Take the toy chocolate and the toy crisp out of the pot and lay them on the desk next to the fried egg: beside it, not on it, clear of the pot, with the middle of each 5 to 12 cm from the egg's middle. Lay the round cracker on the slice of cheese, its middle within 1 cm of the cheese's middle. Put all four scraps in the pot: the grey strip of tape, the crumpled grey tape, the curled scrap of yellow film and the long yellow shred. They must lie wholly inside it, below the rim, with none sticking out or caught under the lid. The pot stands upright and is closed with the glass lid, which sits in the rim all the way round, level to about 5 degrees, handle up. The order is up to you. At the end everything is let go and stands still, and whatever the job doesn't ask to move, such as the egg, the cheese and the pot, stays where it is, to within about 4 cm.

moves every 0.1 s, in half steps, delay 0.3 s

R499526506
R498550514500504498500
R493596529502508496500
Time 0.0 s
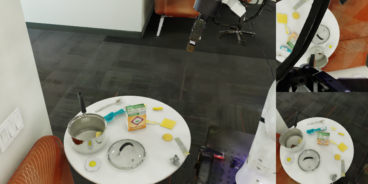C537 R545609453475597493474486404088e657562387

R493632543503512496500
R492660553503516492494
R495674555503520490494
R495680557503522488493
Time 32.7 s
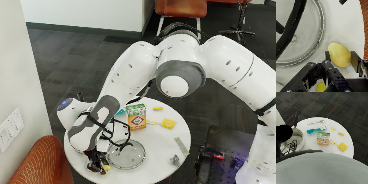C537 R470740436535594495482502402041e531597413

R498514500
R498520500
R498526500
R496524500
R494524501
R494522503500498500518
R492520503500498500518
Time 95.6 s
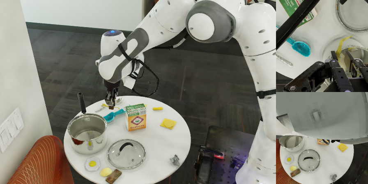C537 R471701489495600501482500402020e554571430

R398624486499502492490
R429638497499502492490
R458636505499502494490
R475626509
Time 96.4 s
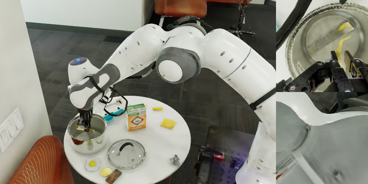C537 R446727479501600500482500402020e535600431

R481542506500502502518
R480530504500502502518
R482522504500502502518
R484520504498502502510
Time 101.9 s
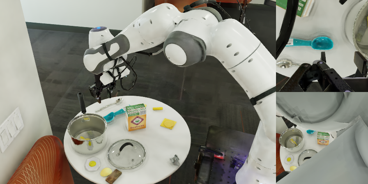C537 R464707511500600497424499435056e544591439

R574564608508596499505
R588568606508596499509
R599572605508594499505
R598574595508584499508
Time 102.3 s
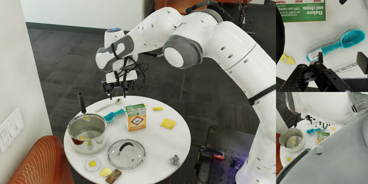C537 R478715524501600495402500479065e545595444

R597574587506574499500
R579574573506554499506
R562574563508538499500
R532572546508522499500
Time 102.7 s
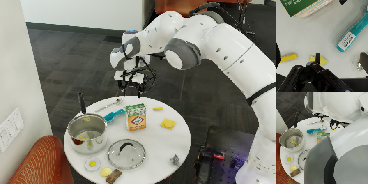C537 R496724538500600495403501525074e547599450

R508572531508512499500
R487566524508506499500
R475562523508504499500
R471558526506504501500
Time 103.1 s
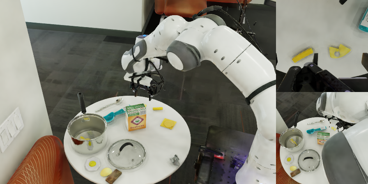C537 R508732544499600495409501542078e550604455

R471556528506504501500
R473550527506502501500
R475546527506502501500
R477536525506502501500
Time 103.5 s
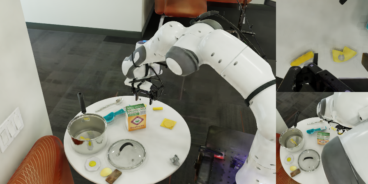C537 R508739545501600496410502544078e549609456

R477530523506502503500
R478524521504502503500
R478520521504502503500
R480518519504502503500
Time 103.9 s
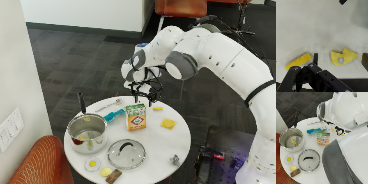C537 R508743545501600496410503543078e549613457

R480518519
R482518516
R486512514
R489504511
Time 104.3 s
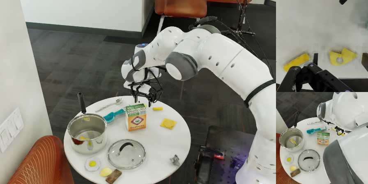C537 R507743546500600496410502544078e549614457

R493498507
R496494502
R500494500
R504496498
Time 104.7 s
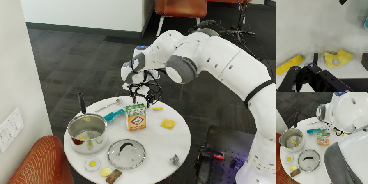C537 R505746548499600498410500544078e549617458

R506498497
R506498497
R505498495
R503498496
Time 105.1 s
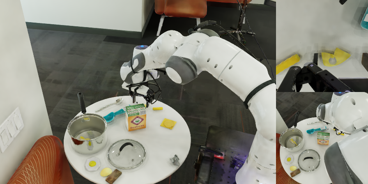C537 R505746549499600499410500544078e549618458

R503498496
R503498496
R503498496
R503498496
R503498496
R502498496
R502496496
R502496496
R500496496
R498496496500498498500
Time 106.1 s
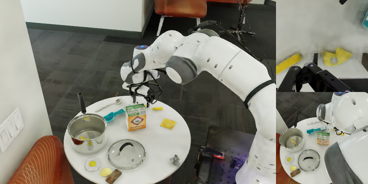C537 R505746548499600499410500544078e549618458

R496496497502494498500
R498502496
R498506496
R500510498
R500514502
R500516504
R500520504
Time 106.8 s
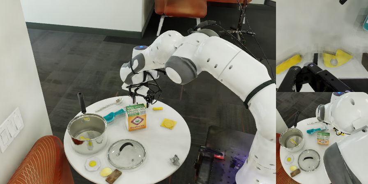C537 R505746548500600499410501543078e549618458

R499522506
R499526508
R499528510
R499530510
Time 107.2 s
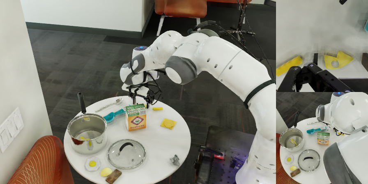C537 R505747547501600498410501543078e549618458

R497532512
R500500500500500500500
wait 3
R500496500
R500492500
R500492500500500500460
R500492500500500500460
R502494498500500500460
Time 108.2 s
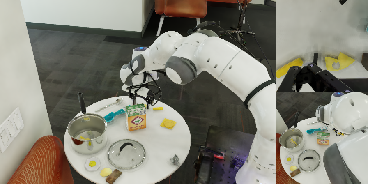C537 R505747546501600498410502543078e549618458

R504500498500500498460
R505504495500500498460
R506504497500500498460
R506504497500500498460
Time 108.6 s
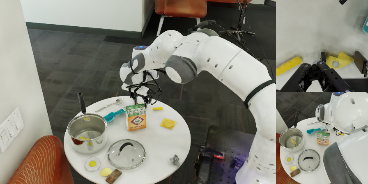C537 R505746547500600498410501543053e549617458

R504504498500500498460
R504504498
R504504498
R504504498
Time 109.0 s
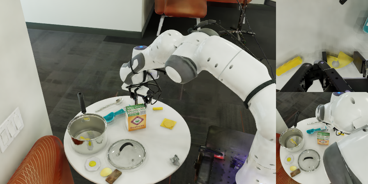C537 R505746547500600498410501543051e549617457

R504504498
R504504498
R504504498
R504504498
R504504500
R504504500
R504504500
R504504500
R504504500
R504480500
R504456500
R495418495498498500490
R481384494500496502490
R445368475500486502490
R416366454500478502490
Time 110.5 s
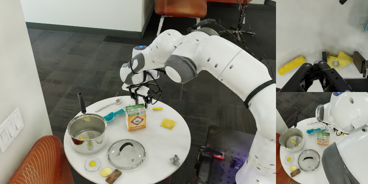C537 R506745546502600498410502543051e548615456

R387386431500470502490
R369406421500462502490
R365422416500458502490
R365432416500452502490
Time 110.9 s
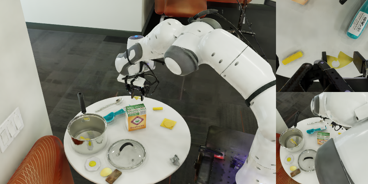C537 R498729542502600498407502537051e547605452

R369432413500448504490
R370430411501446506490
R377426404501446506490
R382424395499446506490
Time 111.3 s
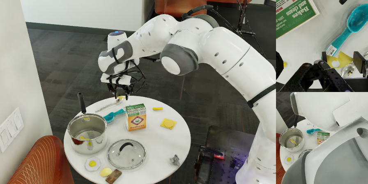C537 R478719527503600498402503518051e542599443

R394424388498448504490
R403424385498450504490
R416436389498456504490
R427446394499460506490
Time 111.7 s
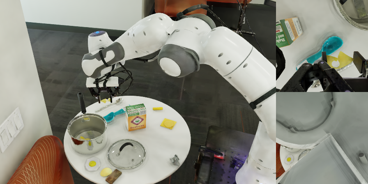C537 R461711510503600499400503493051e539596435

R440480409498466504490
R452508419498470504490
R467554446500476504490
R474590469501480506490
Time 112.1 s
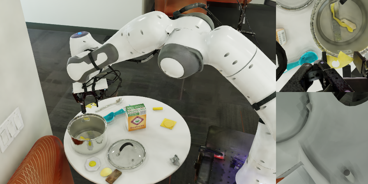C537 R448704491503600500404503472051e537592428

R479614496503486508490
R479624513503490510490
R478616519503494510490
R472602520501494510490
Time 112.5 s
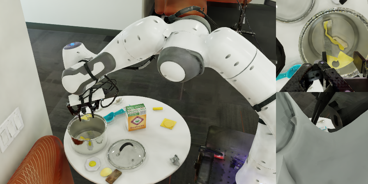C537 R446712479505600498407504463051e536594424

R466580518501496512490
R458564519499496512490
R456546519500496514490
R454536518500496514490
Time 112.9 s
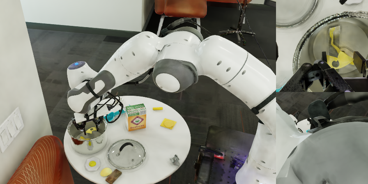C537 R450730478506600500408506461051e533602425

R454520518500496514517
R456510517499498512517
R456502517497498512517
R456498517497498512510
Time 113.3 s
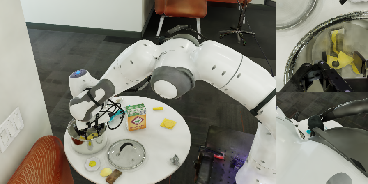C537 R450738478506600500408506461051e531608426

R458498517497498512500
R460498515497498512500
R465498514499498510500
R471498512499498508500
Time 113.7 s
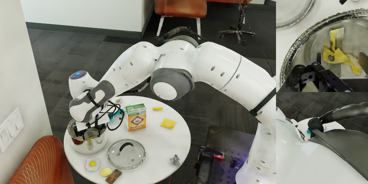C537 R449739479506600500408505461068e531609427

R479496507501498506500
R486496502
R494498499
hold
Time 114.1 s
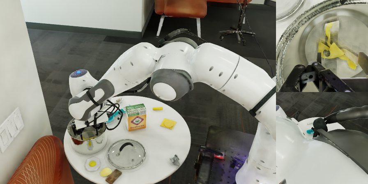C537 R446739481502600499408502460068e531611428

hold
R504498498
R504498500
R504498500
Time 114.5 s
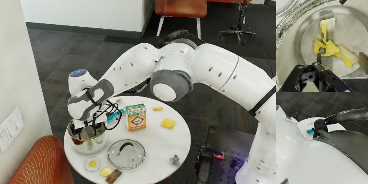C537 R444739481500600499408500460068e531612428

R504498498
R504498498
R504498500
R504498500
R504498500
R506498499
R506498499
R504498502
R504496502
R502496502
R502496502
R502496500
R502496500
R502496498
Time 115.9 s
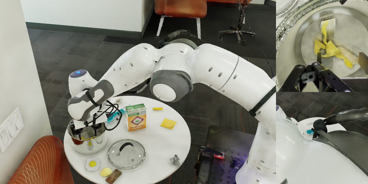C537 R444739481501600500409500460068e531612428

hold
hold
hold
hold
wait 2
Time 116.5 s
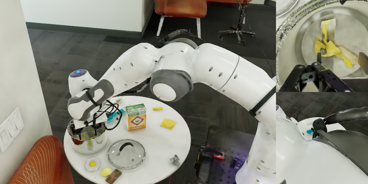C537 R444739481501600500409501460068e531612428

R500474500
R498446500
R500398500
R504358498
R521342491
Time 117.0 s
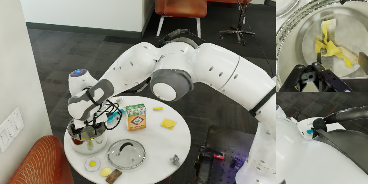C537 R444738481501600500408500460068e532610428

R538340485497496494500
R577376474497494494500
R609414467497490492500
R652470455497488492500
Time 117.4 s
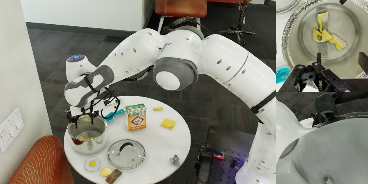C537 R442719482498600501408498460068e534599426

R675506450500484496500
R689532447502482498500
R694540442502480498500
R692536440502478500500
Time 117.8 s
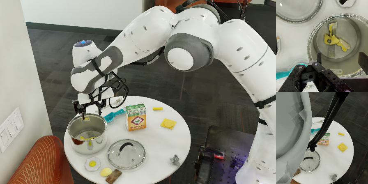C537 R455707478500600499409499458068e541582422

R684530439500478502500
R678526440500478502500
R672526441498478504500
R666526443498480504500
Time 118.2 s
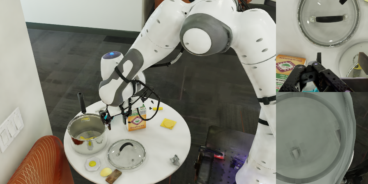C537 R484715472502600500413502451068e550570420

R663526448499480506500
R653526453499482506500
R646526456499484506500
R625524465499486506500
